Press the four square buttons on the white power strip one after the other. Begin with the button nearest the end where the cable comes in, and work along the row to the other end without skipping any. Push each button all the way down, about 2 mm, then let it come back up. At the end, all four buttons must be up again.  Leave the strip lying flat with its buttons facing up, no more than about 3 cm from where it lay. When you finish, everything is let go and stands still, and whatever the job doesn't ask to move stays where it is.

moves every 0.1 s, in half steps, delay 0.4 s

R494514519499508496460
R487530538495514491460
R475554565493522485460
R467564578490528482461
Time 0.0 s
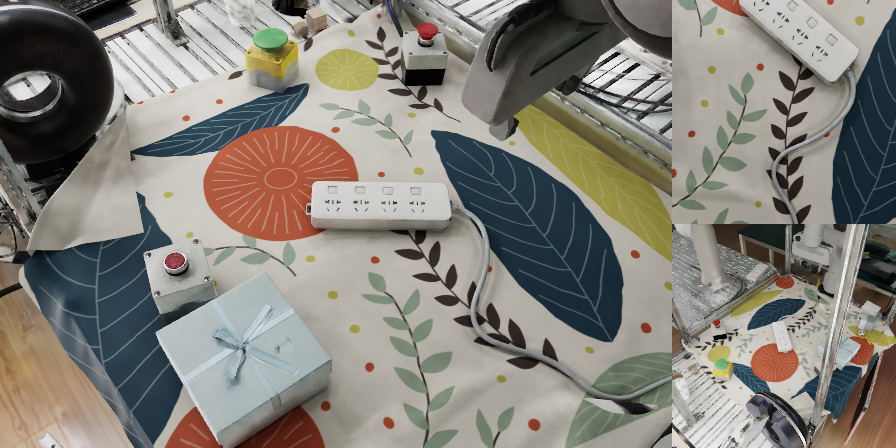C552 R545589353498600502576501565070e619504268

R466574583491530480482
R468580582489530480500
R471586577491532480500
R471590573489532480500
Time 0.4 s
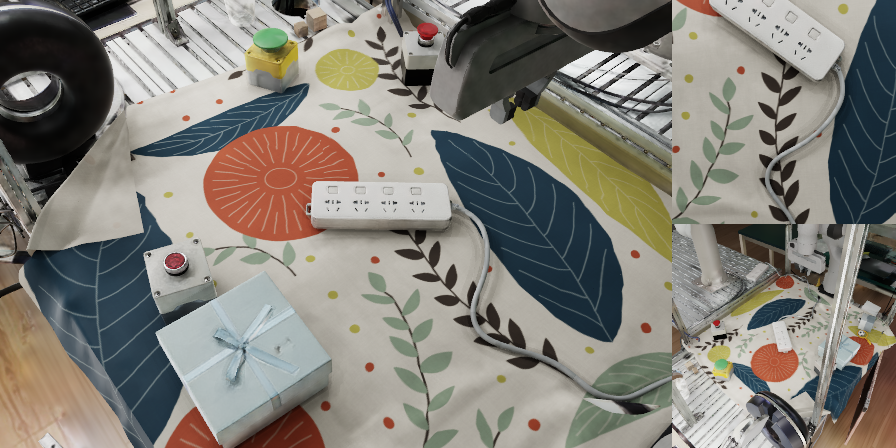C552 R542598364506600497585497553000e608501280

R472592568491532478500
R474596563489532478500
R479596557489530480500
R481594551490530482500
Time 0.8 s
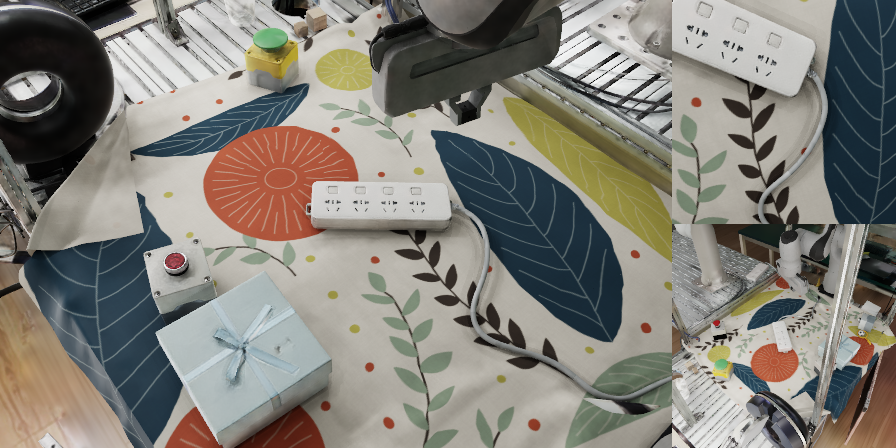C552 R535619381519597484595486529000e587504310

R483580539492526484500
R485570530493522485500
R490548520495514491500
R494534515496510495500
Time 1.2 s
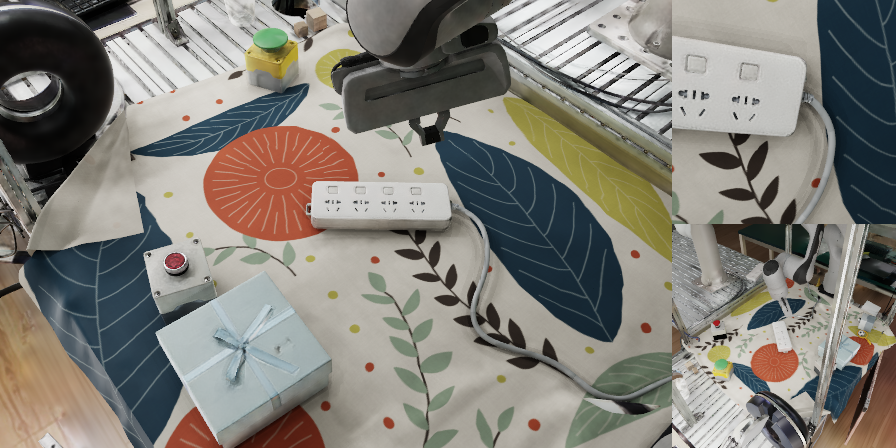C552 R532637391527593473596475510000e575514328

R496516508497506497500
R497508503
R497504503
hold
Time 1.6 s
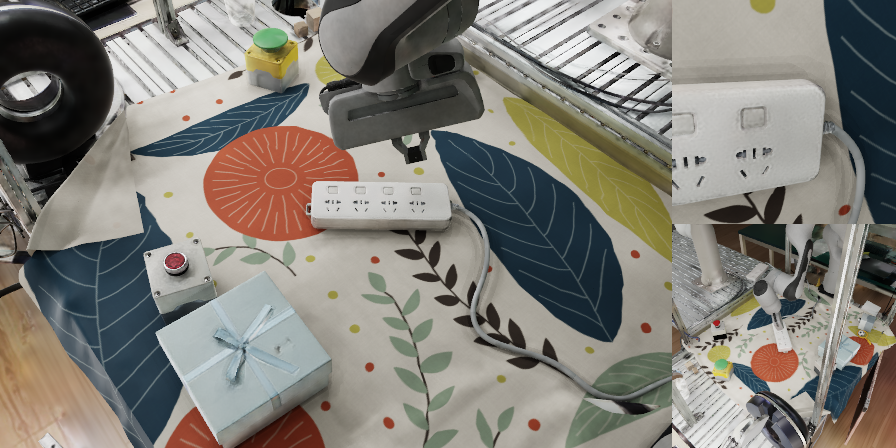C552 R530649395530589467595468500000e568524338

hold
hold
R512516504
R526530508
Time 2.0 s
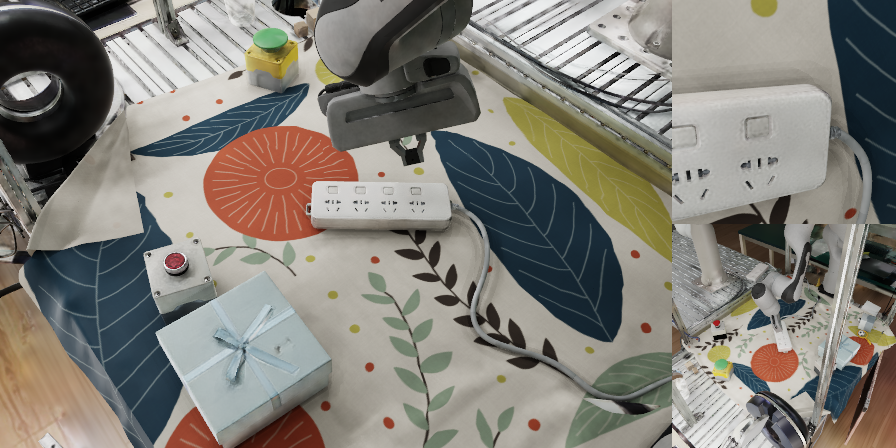C552 R529650395531589466595467500000e567526340

R533562510
R528584510
R515570506
R504540505
R497508505
R501506502
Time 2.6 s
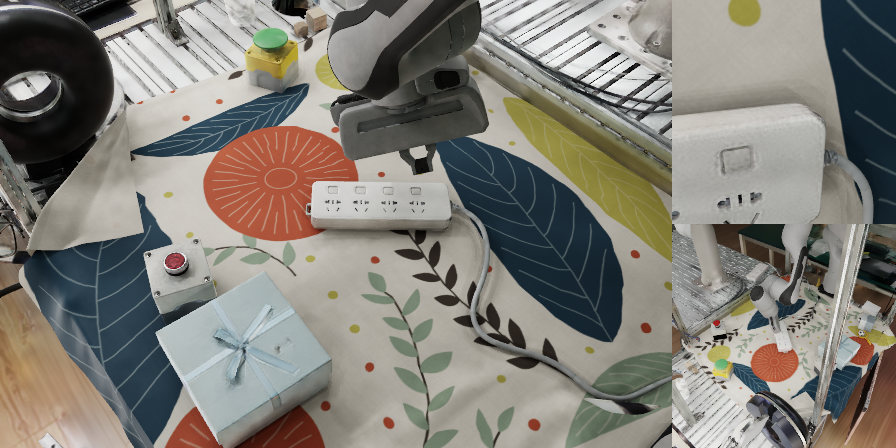C552 R535663397530589465594467499000e566530344

R501510497
R500510500
R499508503
R499510503
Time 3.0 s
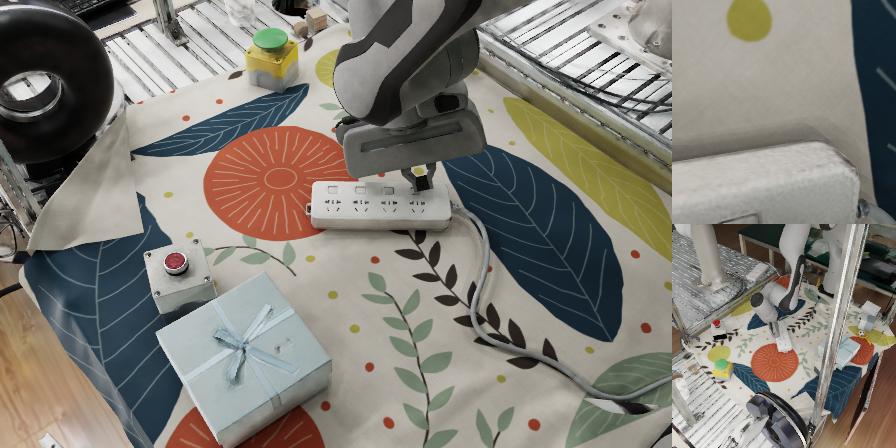C552 R535667397530589465595467499000e565534346

R499508503
R501506502
R501506502
R501506502
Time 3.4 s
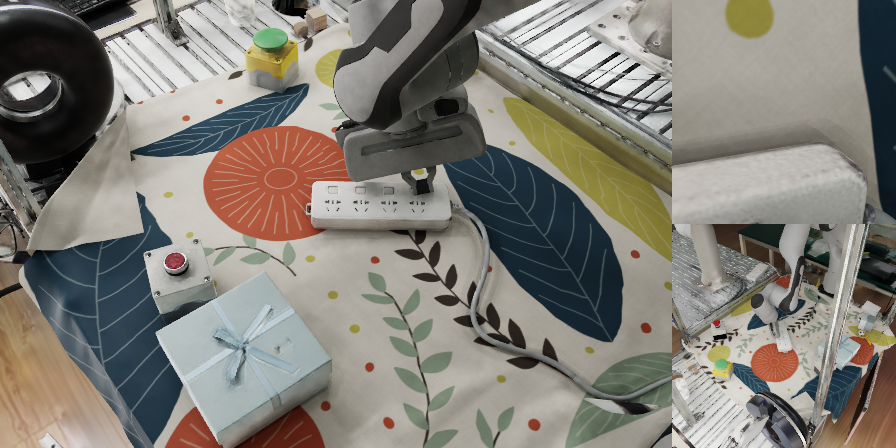C552 R535668397531588465594467500000e564534346

R501506502
R501506502
R501506502
R501506502
R501506502
R501506502
R501506502
R501506502
R500506500
R500498500
R501488502
R482482502
R462478500
R449490498
R451502497
R473512501
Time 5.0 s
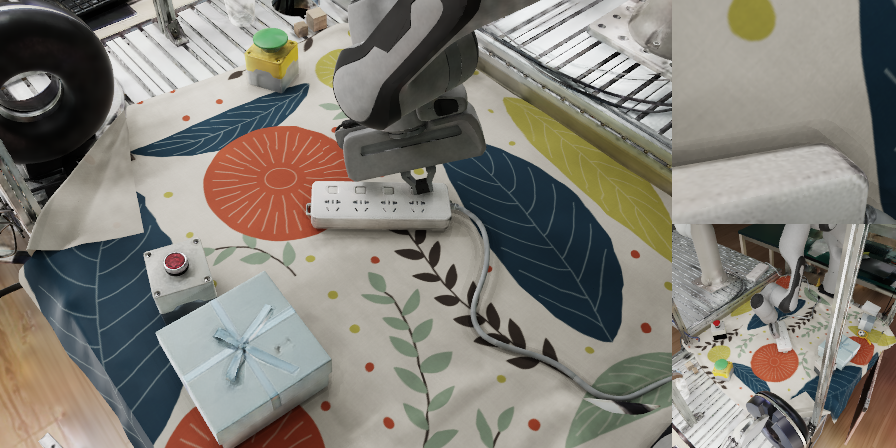C552 R534667398530589466595468500000e564535346

R488512502
R498508501
R498508501
R500508500
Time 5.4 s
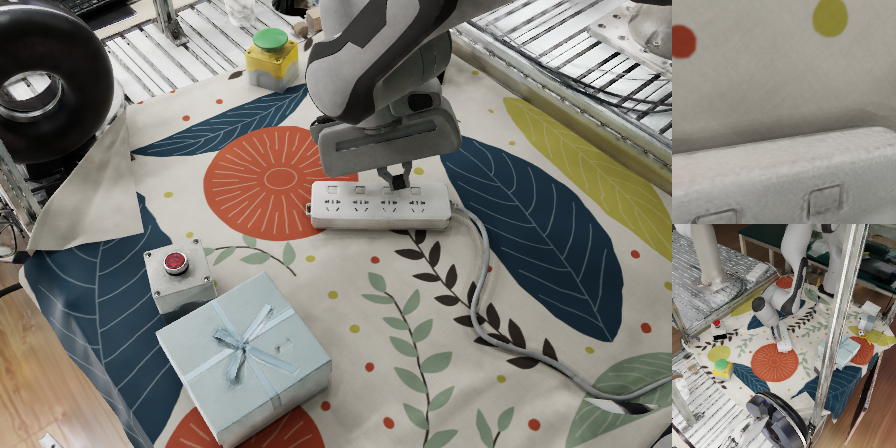C552 R525667397531589466595467500000e561536346

R500508500
R500506500
R500508500
R500498500
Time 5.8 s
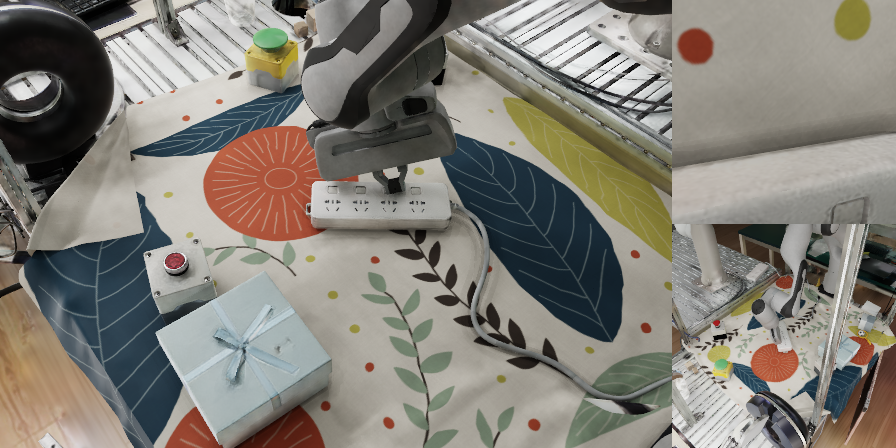C552 R525668398531589465594467500000e560538347

R500488500
R481482500
R462478500
R449490498
R449502498
R471512501
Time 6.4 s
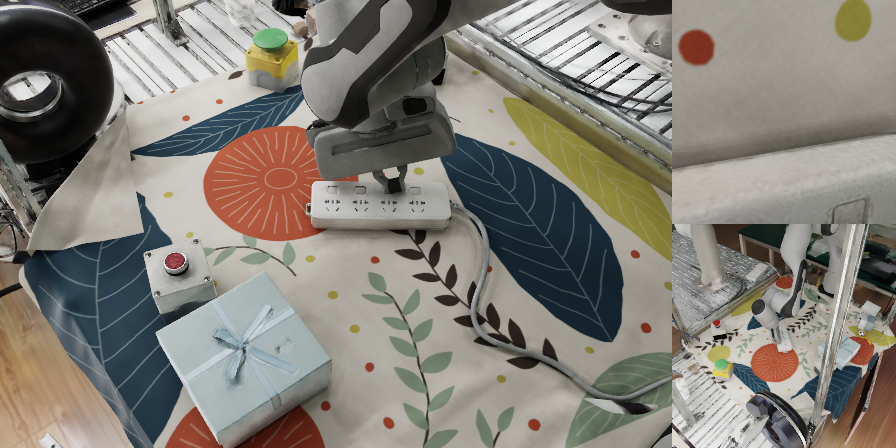C552 R524667398530589466595467500000e560538346

R488512502
R500508500
R500508500
R498506501
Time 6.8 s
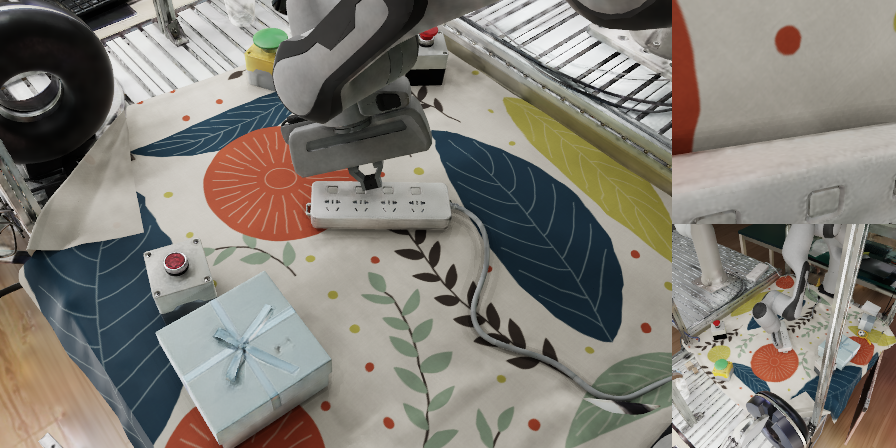C552 R514667398531589466594467500000e557541346

R498508501
R498506501
R498508501
R498498501
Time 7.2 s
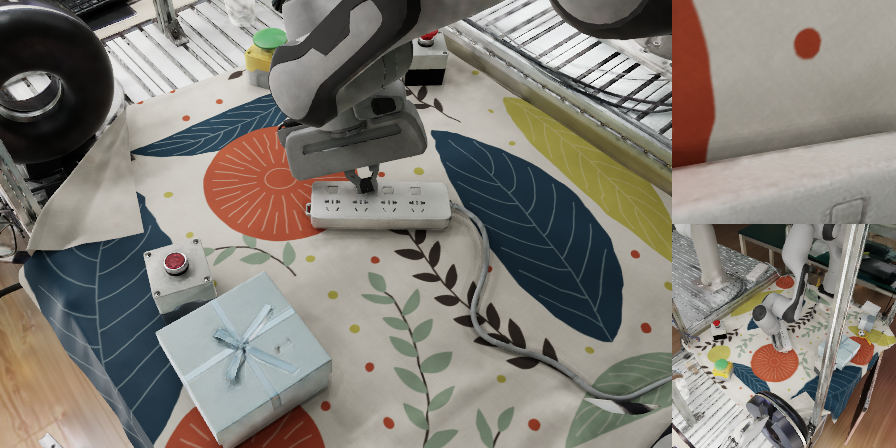C552 R515668398531589465594467500000e557542347

R498488501
R479482501
R461478498
R449490498
R451502499
R471512501
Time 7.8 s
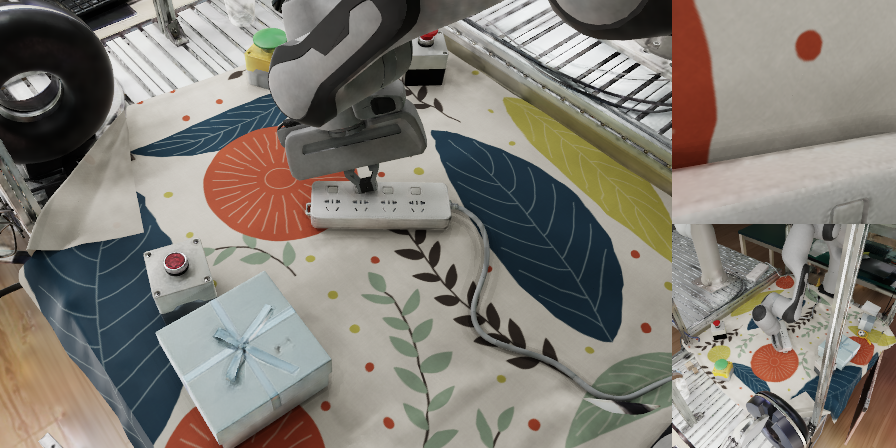C552 R514667398530589466595468500000e556543346

R488512502
R498508501
R498506501
R498506501
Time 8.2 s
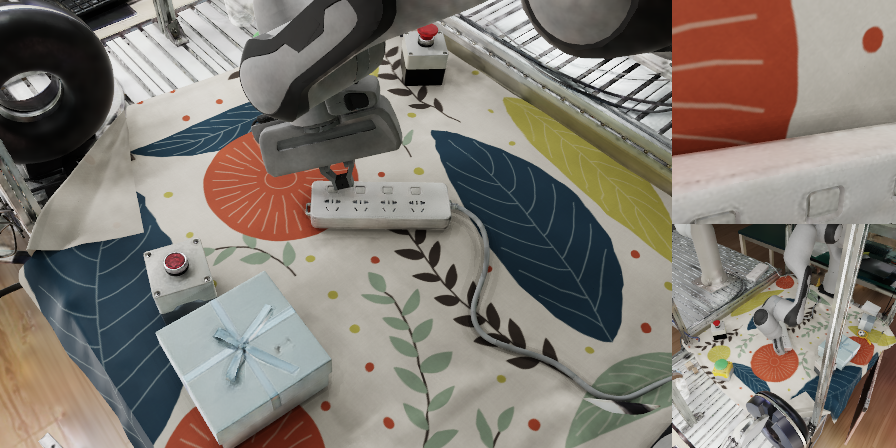C552 R504667398531589466594467500000e553545346

R498508501
R498508501
R498508501
R498504501
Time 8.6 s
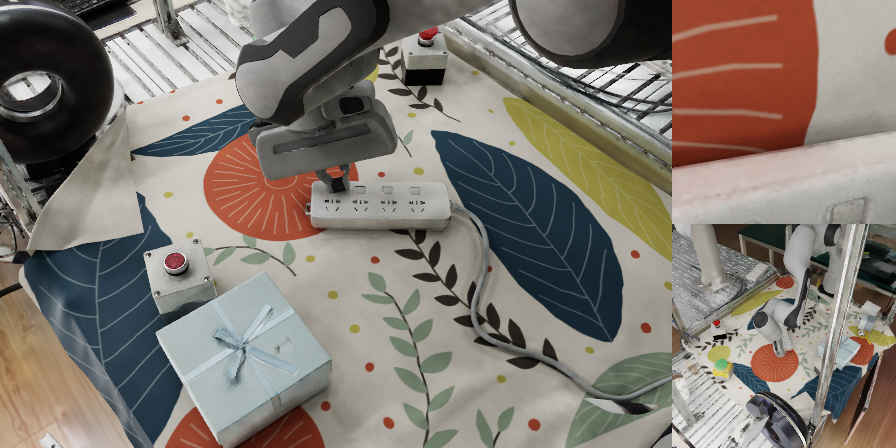C552 R504668398531589465594467500000e553547346

R498500501
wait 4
R500486500
R500472500
R501436497500502500540
R503410497499502498540
R503400497499500498540
R503408497499500498540
R503436495500500500533
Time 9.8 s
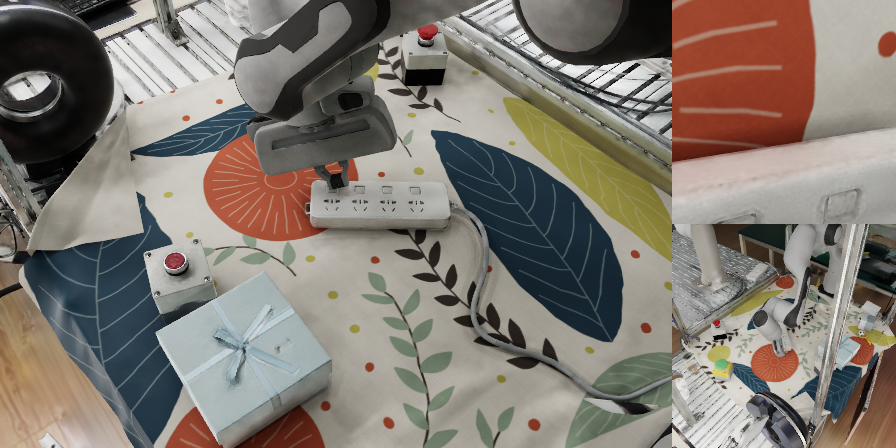C552 R504663398530589466595467499008e554544345

R505452496500500500519
R505472496
R503484497
R503492497
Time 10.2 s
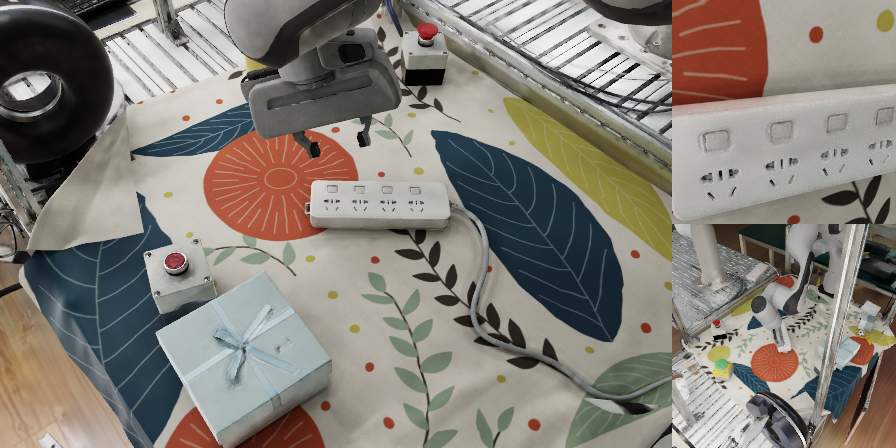C552 R503644398530589466595467499075e557535341

R503496497
R503496497
R504496499
R502496499
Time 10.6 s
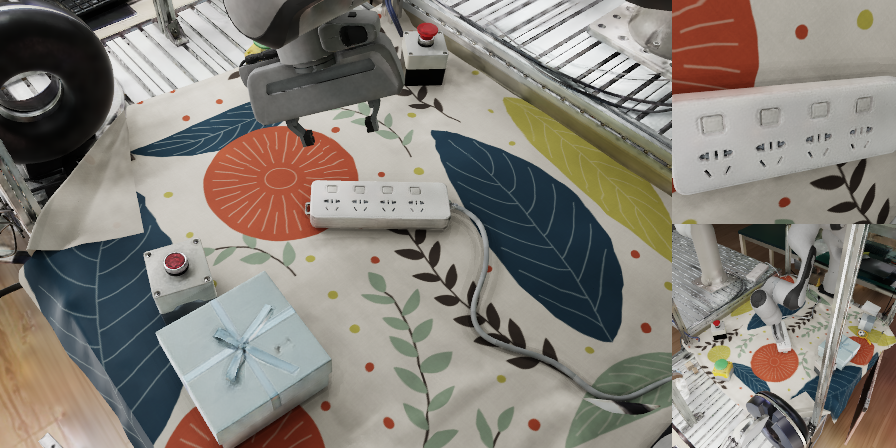C552 R504641398530589466595467499076e558532340

R502496499
hold
hold
hold
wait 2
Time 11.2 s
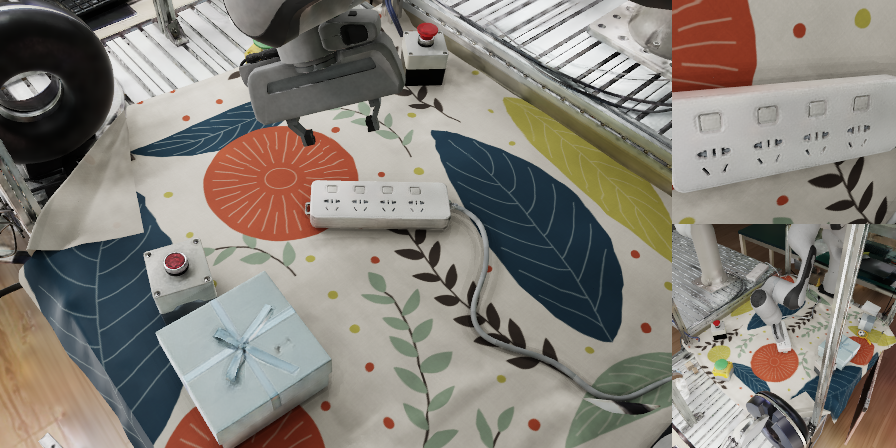C552 R504641398530589466594467499076e558532340

hold
hold
hold
hold
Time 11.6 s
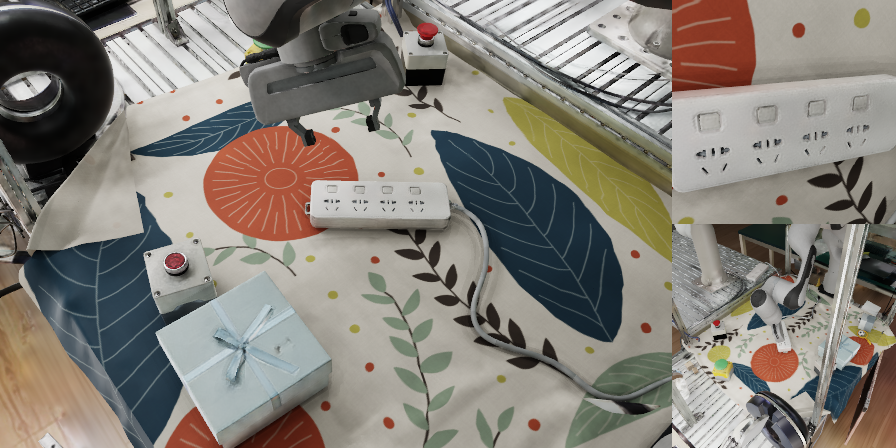C552 R504640398531589466594467499076e558532340

hold
hold
hold
hold
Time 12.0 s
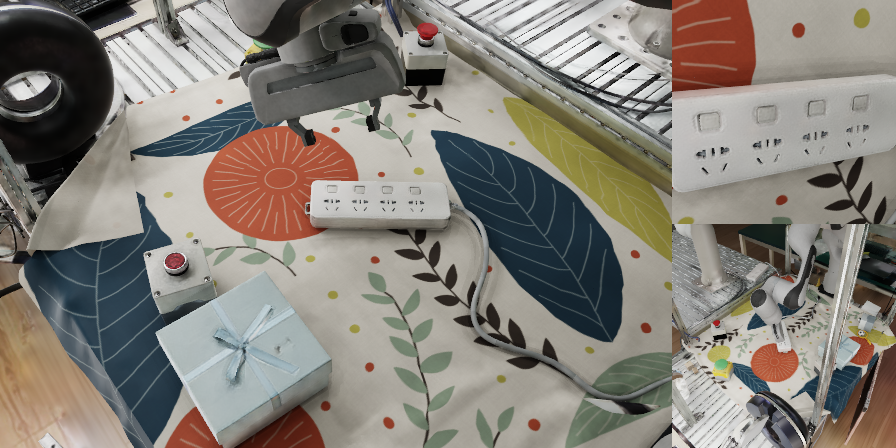C552 R504640398531589466594467499076e558532340

hold
hold
hold
hold
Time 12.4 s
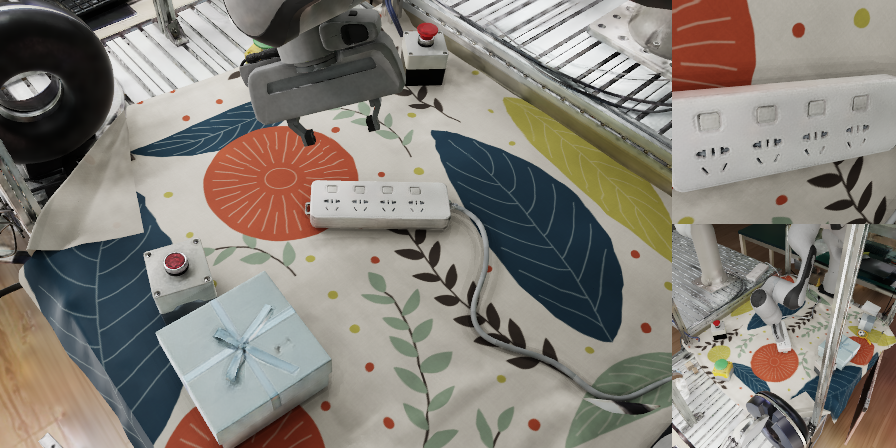C552 R504640398531589466594467499076e558532340

done
